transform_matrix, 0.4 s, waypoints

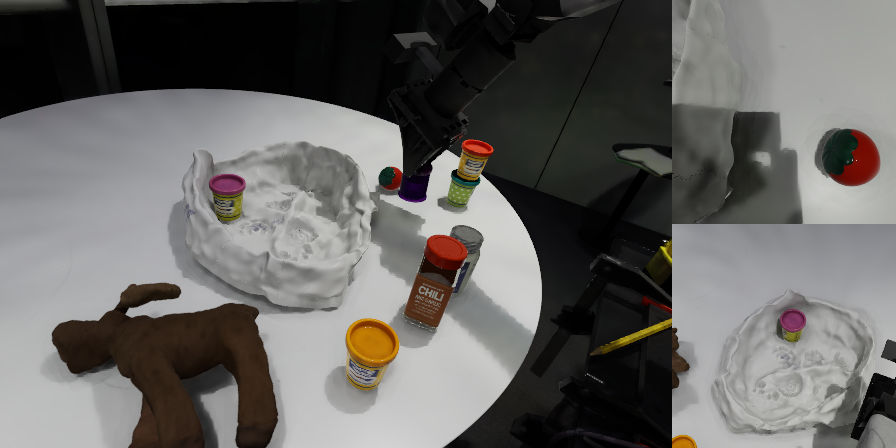R 425 -57 93, 50 0 -87, -2 -100 -1, 42. Camera 213 468 348, 45 -69 -57, -78 -62 13
matrix: 0.867 -0.022 0.498 0.425 -0.025 -1.000 -0.002 -0.057 0.497 -0.011 -0.867 0.093; gripper: 0.042

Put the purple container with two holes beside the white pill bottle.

matrix: 0.817 0.118 0.565 0.339 0.098 -0.993 0.066 -0.039 0.569 0.002 -0.822 0.100; gripper: 0.026
